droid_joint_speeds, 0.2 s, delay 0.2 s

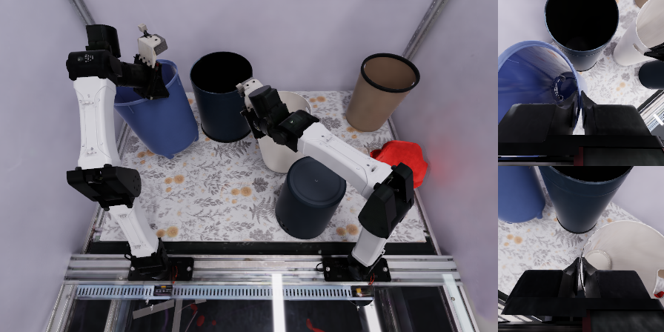R joints 43 104 97 -30 14 1, 394 10 237, 73 36 -58, 51 -85 12, 6. L joints 8 113 139 -77 36 33, 445 275 331, 58 -51 -63, -65 -76 1, 7. Camera -123 13 858, 51 2 -86, 1 -100 -2

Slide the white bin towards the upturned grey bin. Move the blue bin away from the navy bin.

[0.02, -0.01, -0.14, 0.13, 0.02, -0.01, 1.00, 0.12, 0.44, 0.29, -0.02, 0.15, 0.24, 1.00]
